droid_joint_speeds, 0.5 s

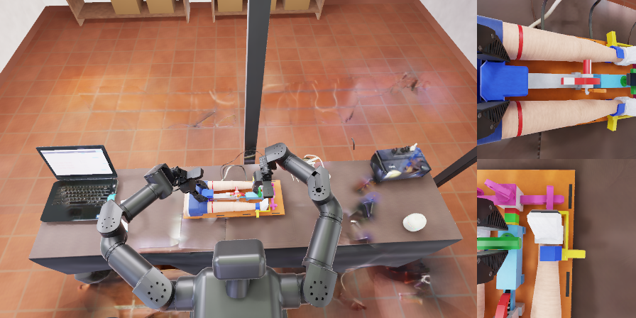R joints -104 -27 122 -65 3 -55 62, 498 -139 100, 0 0 -100, -3 100 0, 27. L joints -92 53 -99 -93 41 27 -57, 492 146 101, 1 -50 -87, -100 0 -1, 52. Camera -82 -1 1339, 53 -2 -84, -4 -100 0

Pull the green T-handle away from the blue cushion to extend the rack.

[-0.01, -0.05, 0.01, 0.01, 0.04, -0.05, -0.03, 0.76, 0.00, 0.00, -0.01, 0.01, -0.01, -0.01, -0.01, 0.62]
